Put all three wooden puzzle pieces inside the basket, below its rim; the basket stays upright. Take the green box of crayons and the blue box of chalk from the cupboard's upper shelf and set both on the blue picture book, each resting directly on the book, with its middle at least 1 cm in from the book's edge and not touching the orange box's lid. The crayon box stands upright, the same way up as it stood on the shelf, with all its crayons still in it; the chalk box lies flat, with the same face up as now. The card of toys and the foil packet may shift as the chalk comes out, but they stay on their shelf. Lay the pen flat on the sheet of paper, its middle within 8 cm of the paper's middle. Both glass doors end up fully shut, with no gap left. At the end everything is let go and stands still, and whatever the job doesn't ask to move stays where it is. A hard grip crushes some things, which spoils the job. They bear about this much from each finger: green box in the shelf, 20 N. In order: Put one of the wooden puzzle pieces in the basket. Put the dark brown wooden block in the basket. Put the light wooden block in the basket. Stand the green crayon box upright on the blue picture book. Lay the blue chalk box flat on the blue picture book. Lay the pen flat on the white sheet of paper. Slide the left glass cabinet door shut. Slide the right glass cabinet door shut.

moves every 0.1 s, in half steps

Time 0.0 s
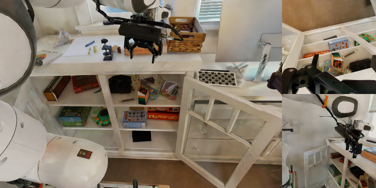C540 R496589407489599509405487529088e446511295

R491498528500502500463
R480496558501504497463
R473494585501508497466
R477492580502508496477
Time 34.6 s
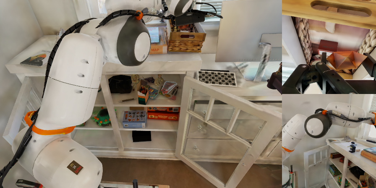C540 R555587496512581557401511505064e478545360

R529546538504498500490
R530538536
R529534534
R530530531
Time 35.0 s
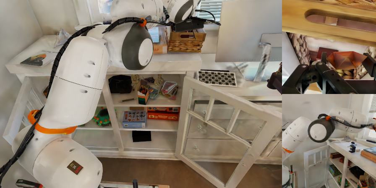C540 R556595498511582557401511505064e479550363

R529524530504500500490
R527510526
R526506524
R525504523
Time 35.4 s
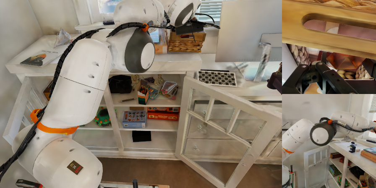C540 R557599500512581557401511504064e480553365

R523506519
R521510520
R521510520
R521510520
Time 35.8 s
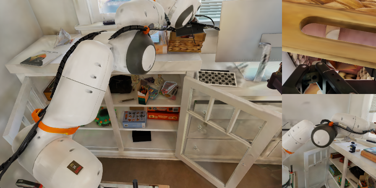C540 R557601501511582557401511504064e481555365

R520504518
R519498517
R520494514
R519492512
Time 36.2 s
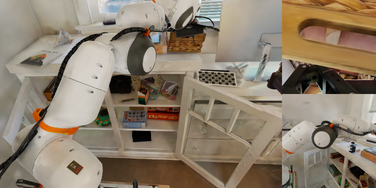C540 R558602502511582557401511504064e481557366

R519492512
R519492512
R516488512
R512478512506500499490
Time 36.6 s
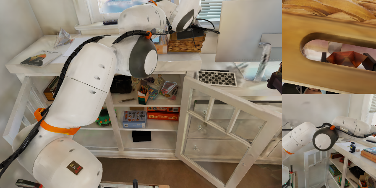C540 R559606502511582556401510505064e482559367

R507464512506498499490
R503458510505498497490
R500464507
R499478503
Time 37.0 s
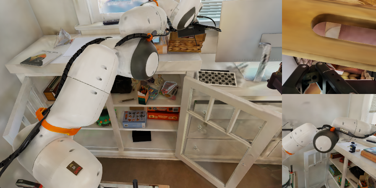C540 R560601503512580559401511505064e483561367

R498494501
R499504498
R499508498
R499506498
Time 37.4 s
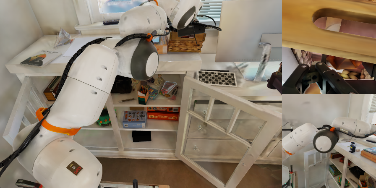C540 R560601503511580559401511505064e483561367

R499504498
hold
hold
R499500498500500500514
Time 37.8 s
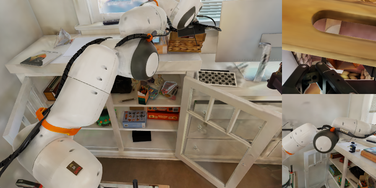C540 R560601503511580559401511505064e483561367

R499498498500500500511
R499498498500500500511
R499498498500500500505
hold
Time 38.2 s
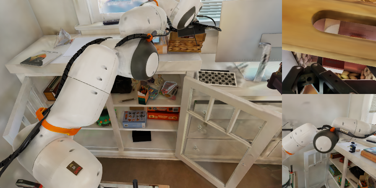C540 R560601503511580559401511505075e483561367

hold
R493456481
R489412465
R482380437
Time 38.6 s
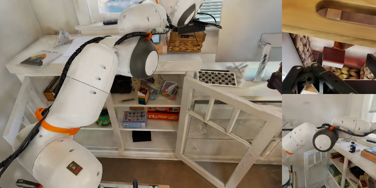C540 R560598503512580559401511505075e483559367

R476366410
R443384399490500503464
R414406400485502506464
R393448423482502508468
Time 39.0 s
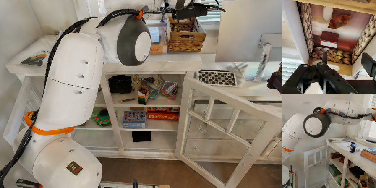C540 R553575494511579560401511504057e477542358

R387484445479506508478
R390508462478508506488
R426518472481510504500
R432516475483510503500
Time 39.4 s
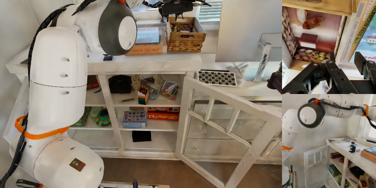C540 R537574492508584554400508502039e469533354

R433512476480510502500
R422506478480512502500
R440500480485510502500
R436498482485510502500
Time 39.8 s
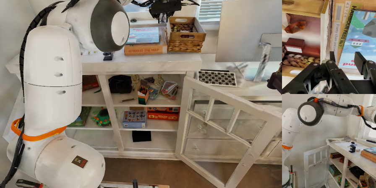C540 R525575492507587548400507503039e464531354

R435500480482510501500
R424500481482512501500
R443498485487512501500
R439498487487512501500
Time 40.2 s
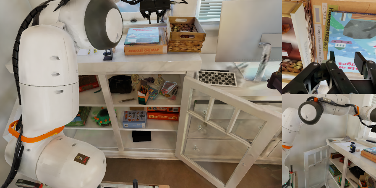C540 R514575492506590543400505504039e461530354

R437498483484512500500
R428498484482512501500
R446496487486510499500
R444496491486510499500
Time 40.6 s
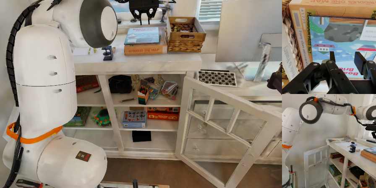C540 R500576491505593536400503505039e457529354

R441496495486512499500
R432498498483512498500
R449494500487512498500
R447502505487512498500
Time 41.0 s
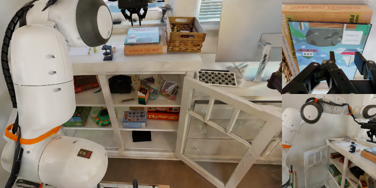C540 R490576491503595530400502506039e454529355

R447510508487512498500
R439518510485512497500
R454516513489510497500
R453522515489510497500
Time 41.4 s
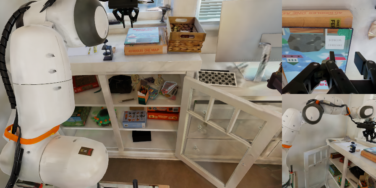C540 R477579490502597524400500507039e451530357

R452530516489512497500
R442536515486512496500
R456528516491510496500
R454532517491510496500
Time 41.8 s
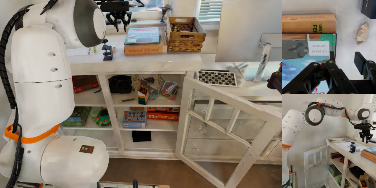C540 R467584491501598518400499508039e448532359

R453538515489510497500
R449542516489512497500
R461536516491510496500
R465532516493510495500
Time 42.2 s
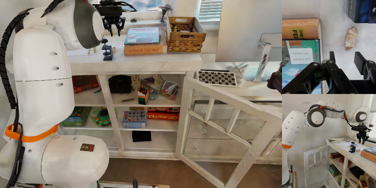C540 R459590491500599514400499509039e446535362

R473528513493510495500
R478522513493510495500
R482518513494510494500
R486516515495510496500
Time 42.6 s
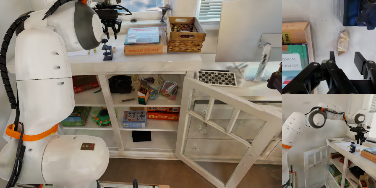C540 R452594492499599510401498510039e444537364

R492512514497510495500
R494510513497508495500
R495510512497508495500
R495510512497508495500
